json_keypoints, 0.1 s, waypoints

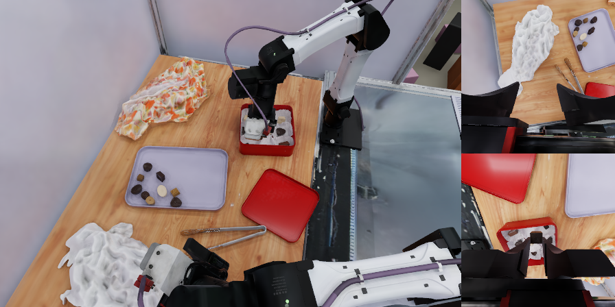R 241 -120 117, -1 36 -93, 100 6 1, 26. L 301 368 232, 75 -12 -64, -16 -99 0, 86. Camera 192 428 817, 14 -54 -83, -97 -24 -1
{"right": {"points": [242.0, -162.6, 228.6, 217.7, -121.0, 116.3, 264.1, -118.1, 117.0]}, "left": {"points": [210.7, 382.4, 309.0, 292.8, 315.5, 231.8, 309.8, 419.7, 231.7]}}

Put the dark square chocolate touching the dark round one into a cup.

{"right": {"points": [222.7, -188.0, 216.8, 197.1, -148.4, 104.6, 236.7, -143.5, 104.4]}, "left": {"points": [211.0, 382.3, 309.4, 292.8, 315.3, 231.9, 309.9, 419.5, 231.9]}}
